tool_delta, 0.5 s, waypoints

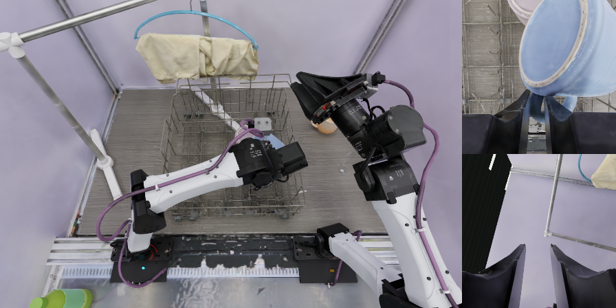R 141 343 366, -53 -24 81, -10 97 22, 31. L 63 625 324, 0 69 72, 100 0 0, 17. Camera 856, -1 87 50, 100 1 0

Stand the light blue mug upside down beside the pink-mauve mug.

R502508502498502501499 L494503507501501500483
